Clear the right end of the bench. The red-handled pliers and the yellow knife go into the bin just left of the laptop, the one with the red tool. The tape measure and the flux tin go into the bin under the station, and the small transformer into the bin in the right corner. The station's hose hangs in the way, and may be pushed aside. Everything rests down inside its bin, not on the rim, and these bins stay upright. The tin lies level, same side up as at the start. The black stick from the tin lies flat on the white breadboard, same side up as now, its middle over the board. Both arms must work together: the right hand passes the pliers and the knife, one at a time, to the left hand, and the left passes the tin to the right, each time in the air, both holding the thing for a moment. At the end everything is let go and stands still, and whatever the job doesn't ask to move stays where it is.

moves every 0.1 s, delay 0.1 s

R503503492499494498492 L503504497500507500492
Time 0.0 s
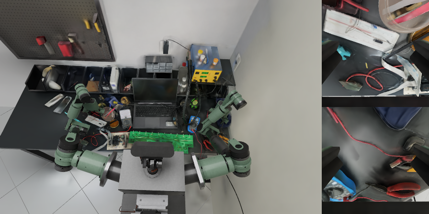C560 R608795391500600497572498430077e574772362 L382793398499600498600501494077e351769364

R505508484497487497492 L506510492500515500492
R506509483495483497488 L511517486500526500480e477496486
R505509484495480496495e491507489 L516522481500535499486e472495483
R504509488495480496494e484503490 L515521479499538500475
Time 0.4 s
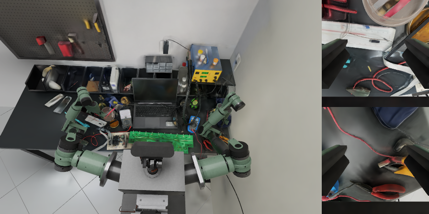C560 R611798385507600493586491450063e575776359 L386798394500600500591500458052e346769362

R500508491495482497500 L515517480500537500486
R501506493495482498495 L513511483500532500477
R502507492494482498500 L511508485500527500488
R503508490493482498495e491504491 L508514490500518500489
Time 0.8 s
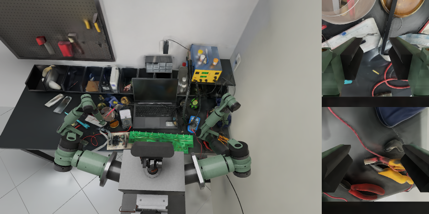C560 R611800382514598489596484476057e572778355 L392803387500600501559501419023e342769357

R503508488493482498500e487504490 L504520492500511500500
R502508486492482499495 L501519495499505501500
R503509483491480500500 L500518497
R504509478490478501495 L501511498
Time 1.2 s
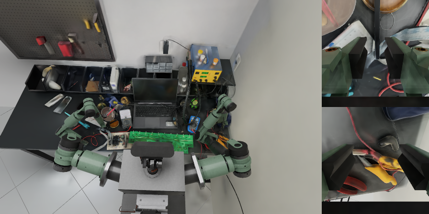C560 R612803376520596482598481507051e571782350 L393810385500600500550500414022e340770354

R506510474489477501500e498512482 L500505497
R507511471488478501495e494511480 L500502497
R505512470488477502500 L500502498
R506511470487478503495 L500502498
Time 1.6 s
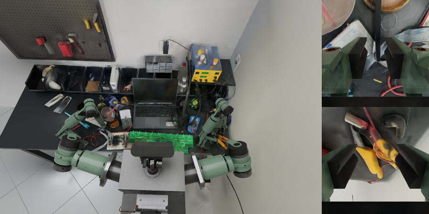C560 R615807365526593475589487543045e572787343 L393810385500600500551500414022e340771354

R507511469487479504500 L500502498
R506509476490484503500e493506483
R504506484493490502500e486502488
R500504492496495502500
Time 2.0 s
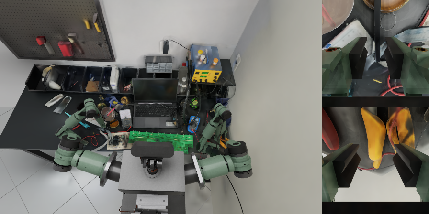C560 R616810355529590467577499564041e573791336 L393811385500600500551500414022e340771354

R500502497
hold
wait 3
R504505495 L500505499
R509509491 L500510499501501499500
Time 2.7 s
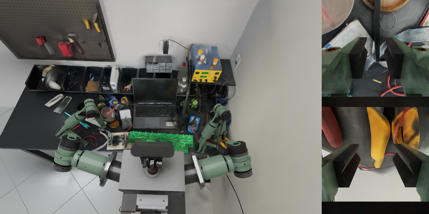C560 R617811354529590467576500565041e571791335 L393812385500600500551500414022e340771353

R510511490500499500494 L500511499
R509511491500499500494 L499509499
R506511493 L500505499500500500478
R504510495 L500501499500500500478
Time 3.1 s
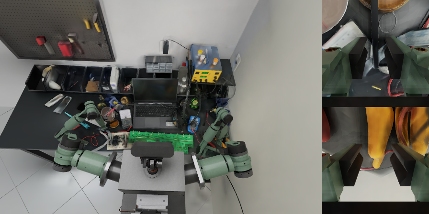C560 R621815350529590467575499566034e573793330 L393815384501600501550500413011e339773350

R502505498500500500466 L500500500500500500489
R500502499500500500466 L500500500500500500494e504503500
R500501500500500500476 L500500500500500500494e504503500
R500500500500500500476 L500500500500500500494
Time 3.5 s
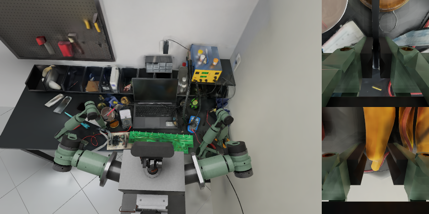C560 R621816349529590467576499566025e573794328 L393815384501600501550501413006e339773350

R500500500500500500476
L497495497
L494490494
L488489495500505500494
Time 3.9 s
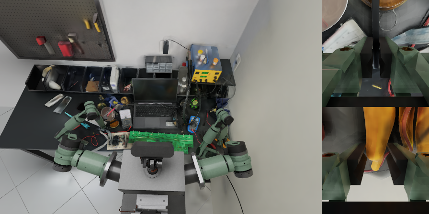C560 R621816349529590467576499566025e572794328 L392814383500600501550501413006e337772349

L482490497500510500494
L474492507500520500494
L468494516500529501494
L462497521500531501494
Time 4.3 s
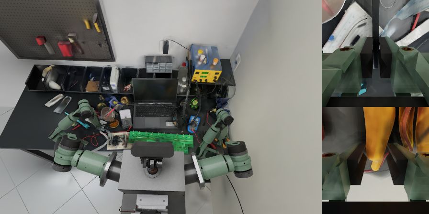C560 R621816349529590467576499566025e572794328 L382810386500600501520501402006e329766347

L460499523500533500494
L460502523500531500494
L461505523501528500494
L471508517501520500494e488491491
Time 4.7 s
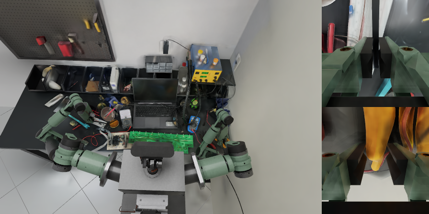C560 R621816349529590467576499566025e573794328 L366811397500600501471501404006e319757344

L479510511500513501494
L490512506500507500494
L497513502
L499507499
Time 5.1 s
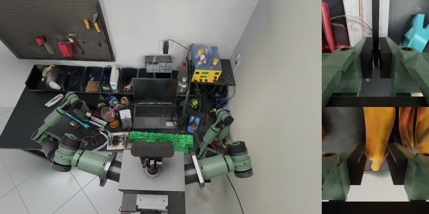C560 R621816349529590467576499566025e573794328 L361815400501600501460502408006e316755341

L500501499
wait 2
L500501500
L500502500499500501494
L499503500
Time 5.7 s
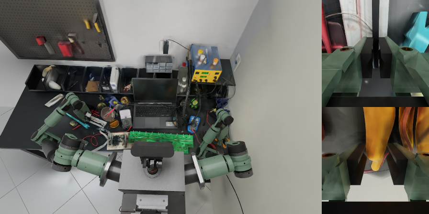C560 R621816349529590467576499566025e573794328 L361816399500600501460501408006e316755341

L500503501
hold
L500501500
L500502500
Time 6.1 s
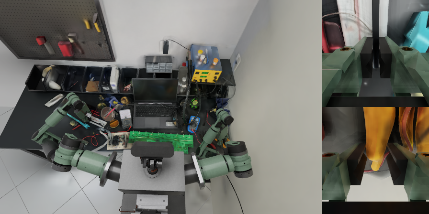C560 R621816349529590467576499566025e573794328 L360817399500600500460500408006e316756341

L500503500
L500503500
L500502500
L500502500
L500500500
L500500500
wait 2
R497494499 L500501500500500500514
R494488497 L500501500500500500513
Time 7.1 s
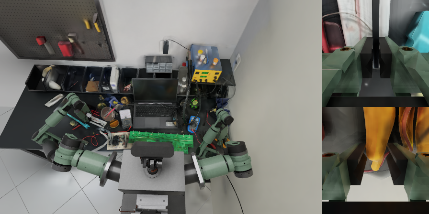C560 R621816349529590467575499566025e572794329 L361817399500600501460501409007e316756341

R489482503502503499490 L500500500500500500511
R500500500500500500490 L500500500
R500500500500500500490 L500500500
R498496499
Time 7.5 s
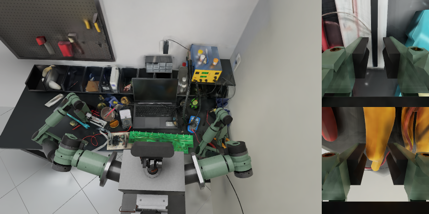C560 R620813348529590466576499565025e572793331 L360817400500600501460501409017e316756341

R498497502
hold
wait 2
R495493503501501500490 L500489500
R489486506501502499490 L501479500
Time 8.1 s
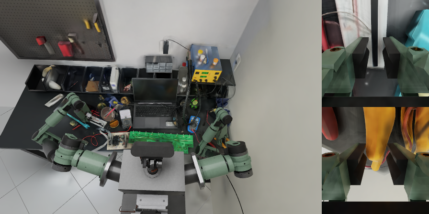C560 R618812349529590467577498564025e570792332 L360817399499600500460500408017e316755341

R475484514509512495490 L511473500502500497500
R464484520516522492490e463485504 L522473498503500494500
R452484524521528492490e458484499 L539471495505500490508
R446484526524532491490 L552470493507499487508
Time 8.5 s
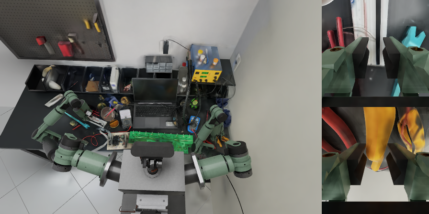C560 R604805357531592477592478533025e561788334 L369804398508600505461507408019e317755344

R444487523526531494490 L558474495506499486509
R441489522527530497490e487499487 L562477496505500485505
R441493518527529502490e501507489 L564481498503500486506
R441496516529528504490 L566485499502500486505
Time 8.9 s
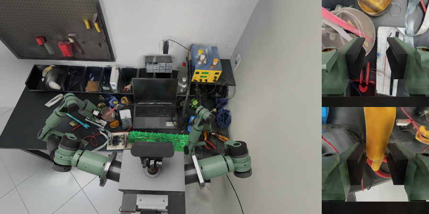C560 R580800368531595502592471473025e551786329 L395795396529595511466521408027e324761347

R440497513528528508490 L567488500502500486506
R437498512527527511490 L567490500501500487500e537525516
R436495511524528517490 L567490500500500487505e541524516
R434492509522529522490 L567489499500499487500
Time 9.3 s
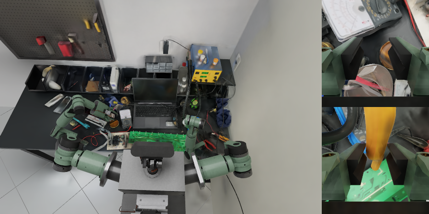C560 R555799374523594527571503430025e552788325 L424790394547587512471528408032e338769353

R435487511517529527490 L566487498499499487506
R436484512512528531490 L566485498499499487505
R443481518503524531490e496488525 L565484497500499488506
R448479524496522531490e494484528 L566482496500499488500
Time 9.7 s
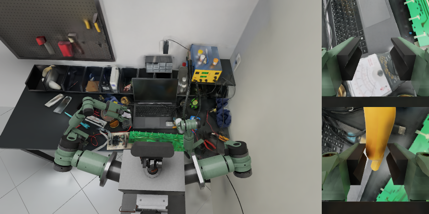C560 R529793379497592539525538411025e551787328 L452785393562577512479531407037e355776358

R460481525493518526490 L565481495499499489506
R467484521493513522490 L564479495498499489500
R479490514494509514490e500493513 L561482495498499489506
R486493509496505509490e503495512 L560485496499498490500e548513497
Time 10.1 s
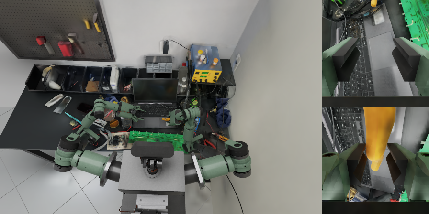C560 R515786389475591534491533406025e549782336 L478776390574566511486531406042e373781360

R494496505499502504490 L547498498500499494500e539512492
R499499502 L539509500500500497500
L525512503
Re515501515 L516510502
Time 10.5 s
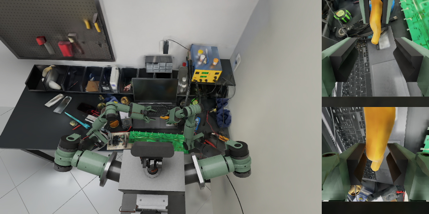C560 R514785390473590533488531406025e550781339 L495778390578562512489532406044e385785358

Re515501515 L507505500
L502501500
hold
hold
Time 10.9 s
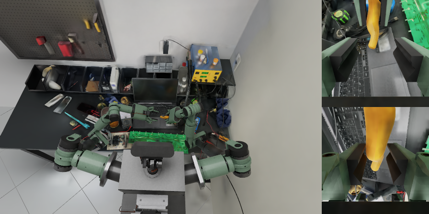C560 R514785391473590534489532406025e553781341 L497780390578562512489531406044e387786357

hold
hold
hold
hold
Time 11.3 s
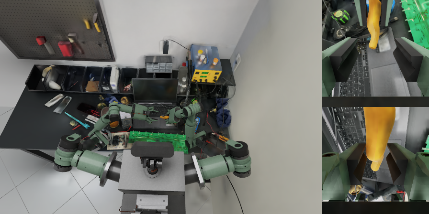C560 R514785391472590534488532406025e553781341 L497780390578562512489531406044e387786357

hold
hold
L508506503
L517510505500499499500
L520512504
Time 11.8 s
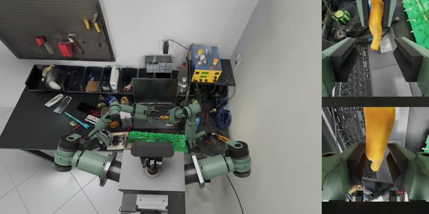C560 R514785391472590534488532406025e553781341 L500781391578561512490532406044e389786356

L520514504
L516512503
L513509502e499499502
L507505501500500500460e496498503
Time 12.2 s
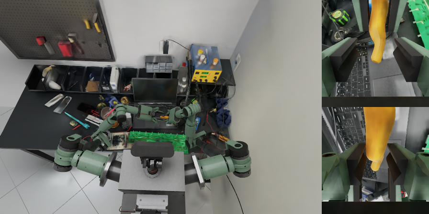C560 R514785391472590534488532406025e553781341 L508786392578561512490532406044e392787354

L501502501500500500460
L500500500500500500466
L500500500500500500480
L500500500500500500481
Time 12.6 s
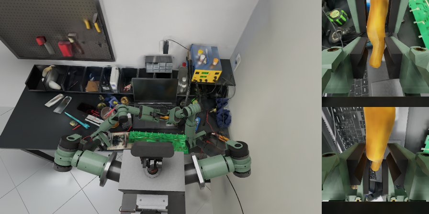C560 R514785390472590534488532406025e553781341 L508787392578561512490531405020e391787355

L500500500500500500481
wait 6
R500500500499500500514
R500500499499500500512
R500500500500500500511
R500500500500500500505
hold
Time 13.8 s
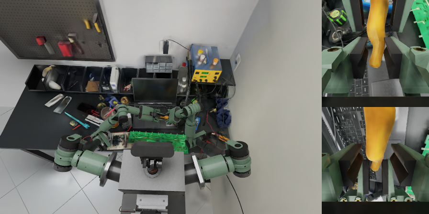C560 R514785390473590533488531406035e553780342 L508787392578561512490531406020e391787355

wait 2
R502492497
R505483494
R512491492500505499500
R516501491499511498500e512500511
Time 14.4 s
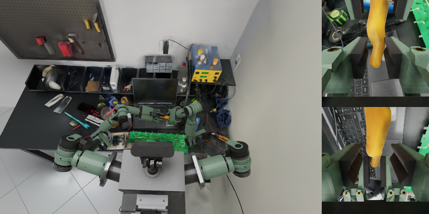C560 R516781389474590534486532406035e554780344 L508787392578561512490531406020e390787355

R528518487498521495500e518510502 L490497498e487497504
R539531484498529493500 L481494496e481497504
R546537479499534493500 L465490504495493507490
R550540478501536492500 L453487512490487513490
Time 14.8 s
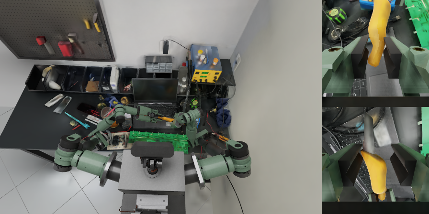C560 R530792381495592538451531418036e560785340 L500786391575565513493526404019e388783359

R554536481502533491500 L446484520489482518490
R556532485503530491500 L443484522488478521490
R550520492501521491500e513515472 L443485523490475521490
R544510498499513492500e505508481 L444483523493474520490
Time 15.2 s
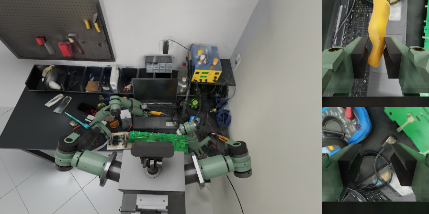C560 R554805374524590536427541446036e568793330 L476779401547586521521512403019e392769374

R531506499498509495500 L443483524495473520490
R520503500499505496500 L443483524497472519490
R509501501e497502491 L443485525501471518490
R503500500e492501488 L443486526503470517490
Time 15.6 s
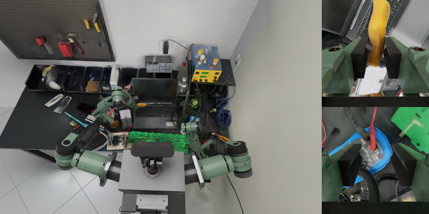C560 R563806375533589533425545452036e569795326 L452773412510595528556518419019e396755385

L447490528506469513490
L451493530509470509490e483482509
L465501528509475502490e475490505
L478506526509480497490
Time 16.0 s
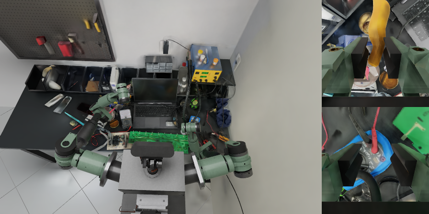C560 R563806374533589533425545452036e568796324 L432770425484591537582533453019e393750388

Re495500494 L489516533510483490490
Re495500493 L497523540512485485490
L500527547513487485490
L501529554514490485490
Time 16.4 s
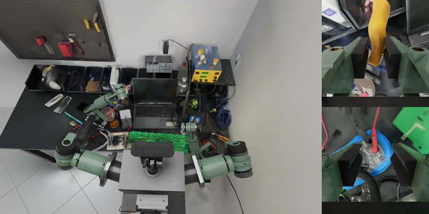C560 R563806374533589533425545452036e567796323 L431779442492587549595521478018e382755384

L501528554514492486490
L502528553513494488490
L502524544511496490490
L501519535509497491490
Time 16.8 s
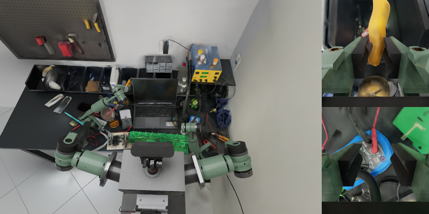C560 R563806374533589533425545452036e567796323 L433790464502577564599506490018e374764377

L501513524506498494490
L500509516504498497490
L500503508
hold
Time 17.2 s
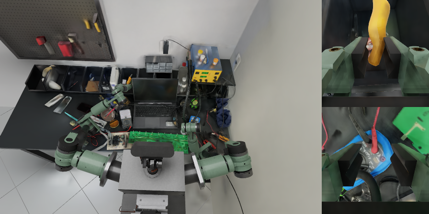C560 R563806374533589533425545452036e567796323 L433794471505572569600500492018e372768373

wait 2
Re500500500
R500500501499499500500e500500500
R501500501498497499500e499499501
R501500501498497499500e500500501
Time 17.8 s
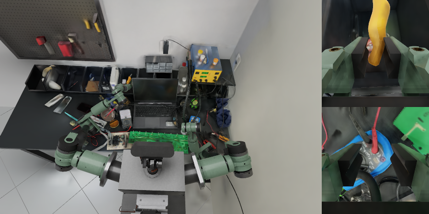C560 R563806374532589532426545450036e567796323 L433794471505572569600500492018e372768373

R502499501498496499500e499499501
R502499501498495498500e499499501
R503499501497494498500e499499501
R503499502496493498500e498499501
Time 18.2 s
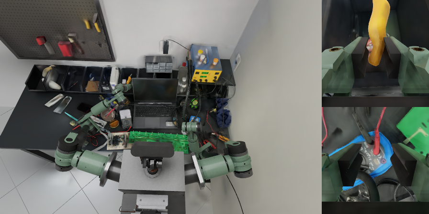C560 R564806375532589531431545443036e566795323 L433794471505572569600500493018e372768373

R504499502495492497500e498498502
R504499501495491497500e498499502
R505499502495491497500e498499502
R505499502495490497500e498498502
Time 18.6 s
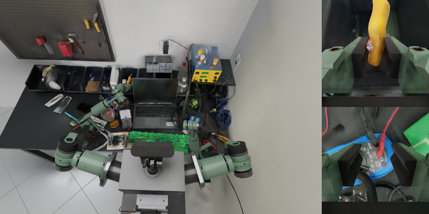C560 R566805375532590529442543431036e565795323 L433794471505572569600500493018e372768373

R505499502494489497500e497498502
R505499502494489496500e497498502
R505499501494488496500e497498503
R506499501493487497500e497498503
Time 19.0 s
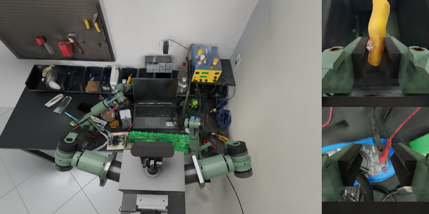C560 R568805376533591526458539418036e564794324 L433794471505572569600500493018e372768373

R506499501492487497500e496497503
R506499501492487497500e496497503
R506499501492486497500e497497503
R507500501492485497500e497498503
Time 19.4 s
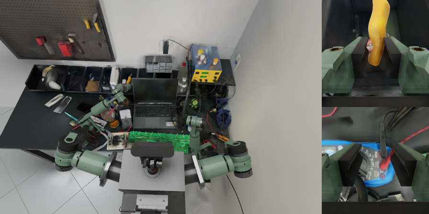C560 R571804376532592522478530407036e563793326 L433794471505572569600500493018e372768373

R507500501492484497500e497498502
R507500500491484497500e496497503
R506500500491484498500e496497504
R506500500491484498500e496497504
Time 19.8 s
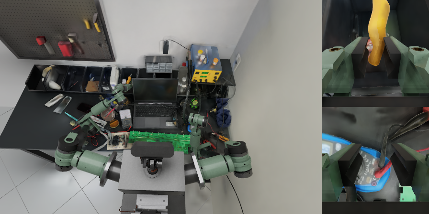C560 R574804376531594517504517402036e561792327 L433794471505572569600500493018e372768373

R507500499491484498500e496497503
R507500499491483498500e496497503
R506500499491482499500e497497503
R506501498491482499500e497497503
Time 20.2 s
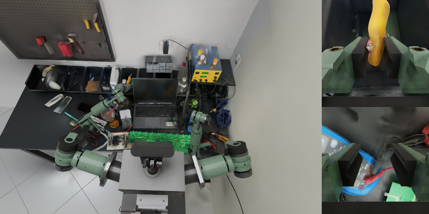C560 R577804376530595512531503405036e560791328 L433794471505572569600500493018e372768373

R506501498491483500500e497497503
R506501498491482500500e496497504
R505501498491482500500e496497503
R505501497491482501500e497497503
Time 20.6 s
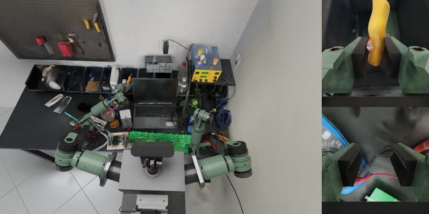C560 R579805375528596507556490418036e559789330 L433794471505572569600500493018e372768373

R505501497492482501500e497497503
R505502497492483501500e497497503
R505502496491483501500e497497503
R505501496492482502500e497497504
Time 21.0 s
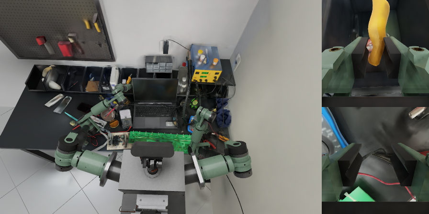C560 R582806373525597501576481438036e557788331 L433794471505572569600500493018e372768373

R504502497492482502500e497497503
R503502496492483503500e497497503
R503502496493484503500e497497503
R503502496494484503500e497497502
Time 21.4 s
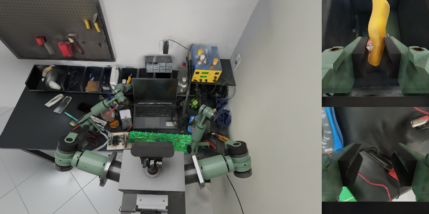C560 R583806372521598496590479463036e556787332 L433794471505572569600500493018e372768373

R503502496494484503500e497497503
R503501496494485503500e497497503
R502501496494485503500e498497503
R502502496494486503500e498497503
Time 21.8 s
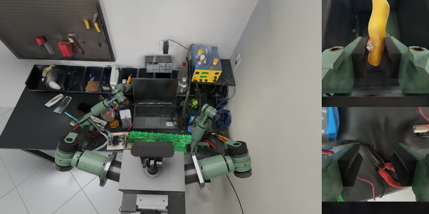C560 R584807370518598492597481488036e555786333 L433794471505572569600500493018e372768373

R502502496494487503500e498497503
R501502496495487504500e498497503
R501501497496487504500e498498502
R501501497496489503500e498498502
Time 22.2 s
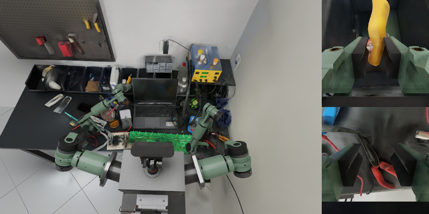C560 R585808368516598488598486510036e554785334 L433794471505572569600500493018e372768373

R501501496496490503500e498498502
R501501497497490503500e499498501
R501501498497492503500e499499501
R500501497497493503500e499499501
